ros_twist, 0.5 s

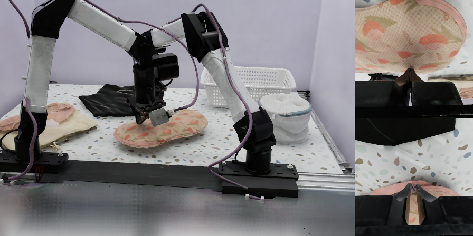R 360 19 42, 26 7 -96, 47 -88 6, 14. L 193 34 68, 15 0 -99, -66 74 -10, 0. Camera -948 -181 547, 92 8 -37, 9 -100 1

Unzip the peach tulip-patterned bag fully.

right_twist: {linear: {x: -0.001, y: 0.001, z: 0.000}, angular: {x: 0.00, y: 0.01, z: -0.01}}
right_gripper: {position: 0.013}
left_twist: {linear: {x: 0.000, y: 0.000, z: 0.000}, angular: {x: 0.00, y: 0.00, z: 0.00}}
left_gripper: {position: 0.000}
